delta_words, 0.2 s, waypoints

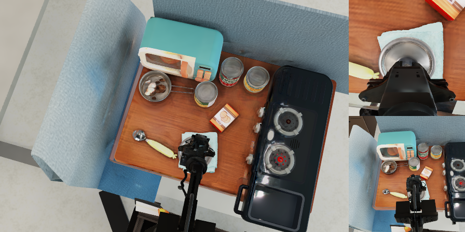R 53 1014 107, 0 100 0, 98 1 -18, 16. Camera 1039, -1 98 21, 100 1 0

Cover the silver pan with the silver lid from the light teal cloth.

R left 1 up 22 tipaway 0 close 16
